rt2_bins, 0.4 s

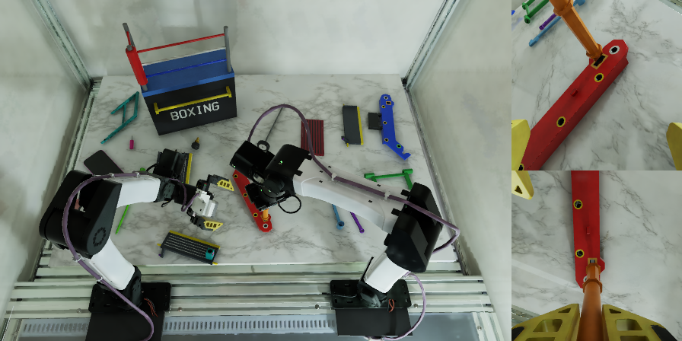R 209 -39 153, 24 10 -97, 42 -91 1, 14. L 225 71 67, -10 -89 -45, -84 32 -43, 91. Camera -170 -5 946, 50 -1 -87, -1 -100 1

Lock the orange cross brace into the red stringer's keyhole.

0 129 127 124 128 128 128 255 128 128 128 128 128 128 2
